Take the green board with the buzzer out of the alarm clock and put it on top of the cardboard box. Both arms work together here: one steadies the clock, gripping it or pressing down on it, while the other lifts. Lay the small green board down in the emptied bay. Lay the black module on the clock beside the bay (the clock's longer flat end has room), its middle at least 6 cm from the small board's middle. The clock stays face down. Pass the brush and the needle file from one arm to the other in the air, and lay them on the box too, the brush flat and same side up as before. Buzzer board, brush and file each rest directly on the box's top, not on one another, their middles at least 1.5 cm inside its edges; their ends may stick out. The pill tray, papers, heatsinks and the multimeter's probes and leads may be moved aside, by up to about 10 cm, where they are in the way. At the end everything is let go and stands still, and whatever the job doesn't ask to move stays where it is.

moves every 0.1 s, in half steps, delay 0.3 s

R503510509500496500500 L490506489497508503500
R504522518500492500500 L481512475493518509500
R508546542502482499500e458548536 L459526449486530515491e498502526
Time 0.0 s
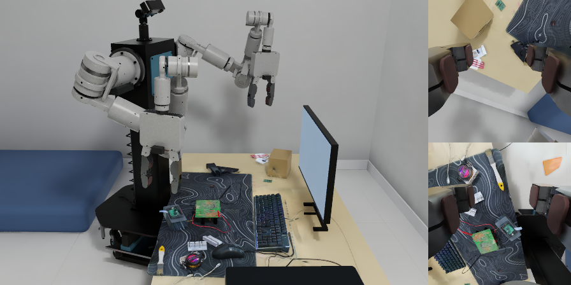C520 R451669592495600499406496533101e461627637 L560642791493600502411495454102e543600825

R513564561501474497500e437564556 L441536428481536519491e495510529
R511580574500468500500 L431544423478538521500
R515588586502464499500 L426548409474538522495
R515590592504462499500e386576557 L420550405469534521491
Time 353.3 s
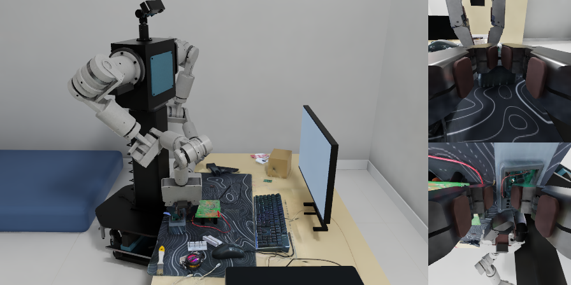C520 R466727643495582556400498494040e439644654 L457726658491508401401503510020e449668831

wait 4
R499498498
R499496498
R501496497
hold
R501498497
R501498497
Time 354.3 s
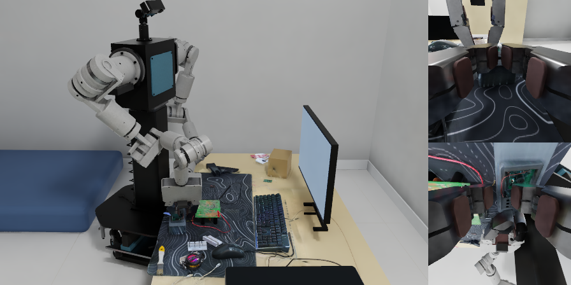C520 R466727642495582556400498494040e439644653 L457726658491508401401503510020e449668831

R499498496
R499496496503500501500
R501496496
R502498495503500501500
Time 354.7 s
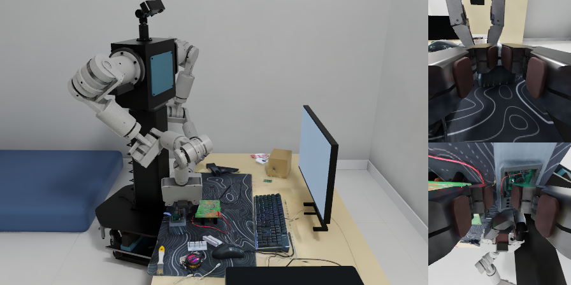C520 R466726642495582556400498494040e440644653 L457726658491508401401503510020e449668831

hold
R501498497504500499500
hold
hold
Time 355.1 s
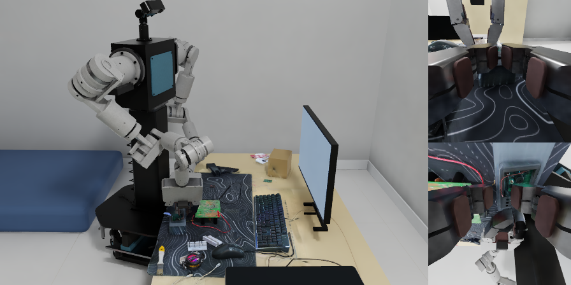C520 R466726641494581558400497494040e440644651 L457726658491508401401503510020e449668831

hold
hold
hold
R499498498
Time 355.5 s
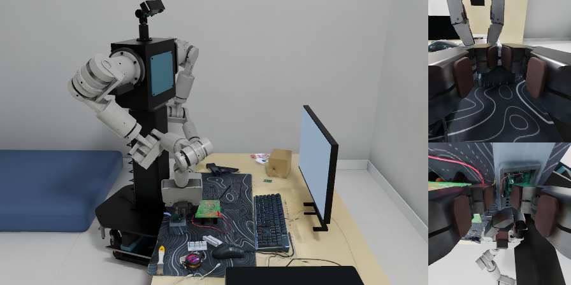C520 R466726641495580559400498494040e441644649 L457726658491508401401503510020e449668831

hold
R501498496
R501498496503500501500
hold
R501498496
R499498496504500501500
R501500497e514492487
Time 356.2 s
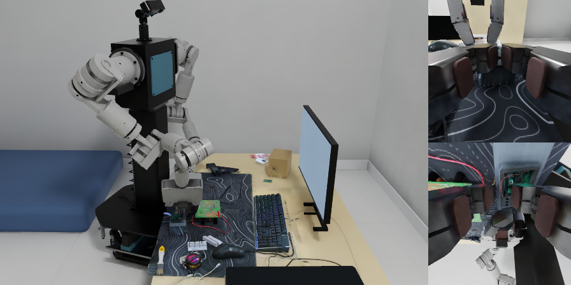C520 R466725641494580560400498494040e441644648 L457726658491508401401503510020e449668831

R501500496504500501500e515490488
R502498499506500500500
R501498497
R501498496504500499500
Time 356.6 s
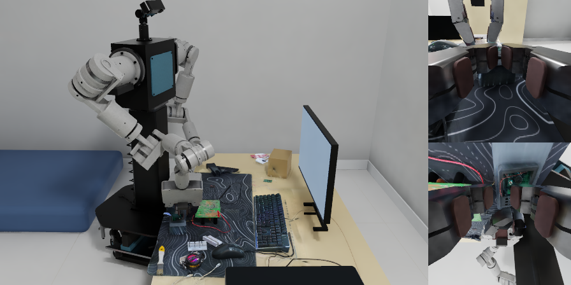C520 R466725640494579562400497494039e443644646 L457726658491508401401503510020e449668831

hold
hold
hold
hold
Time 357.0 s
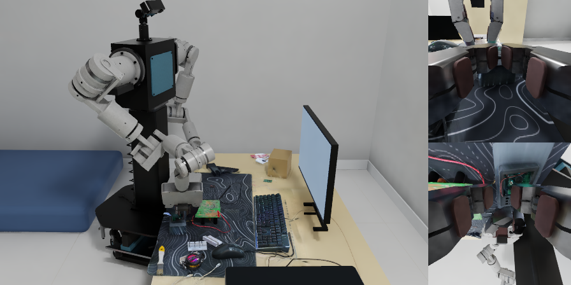C520 R466725640494577564400497494040e444643644 L457726658491508401401503510020e449668831

hold
R501500497504500501500
R501498497509500501500
R501498496509500501500
R501498496508500499500
R501498496508500499500
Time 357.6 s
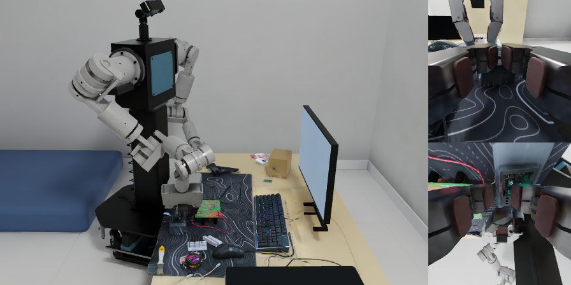C520 R466725640494575566400497494040e444643642 L457726658491508401401503510020e449668831

R501500496509500501500e517488477
R501500496509500501500e519486476
R504496499508500499500
R501498497508500499500
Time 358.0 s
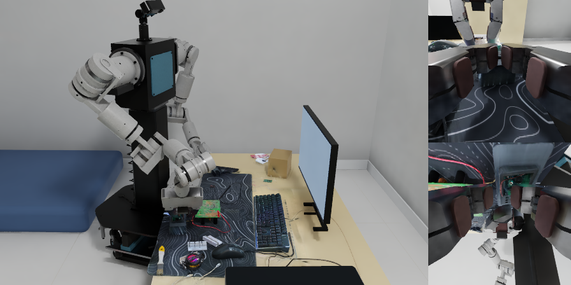C520 R466724639493571570400497494039e446643637 L457726658491508401401503510020e449668831

R501498497509500501500
R501498496509500501500
R501498496508500499500
R501498496508500499500e512488473
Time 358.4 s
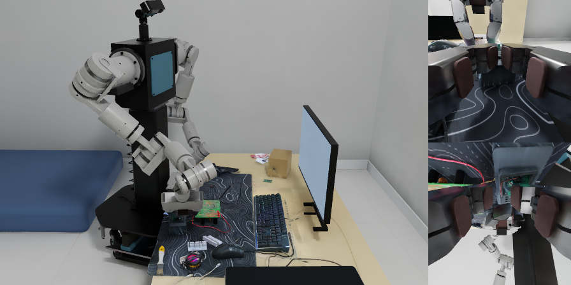C520 R466724638493567574400497493040e448642632 L457726658491508401401503510020e449668831

R501498497509500501500e513486472
R504498499511500500500
R501498496509500501500
hold
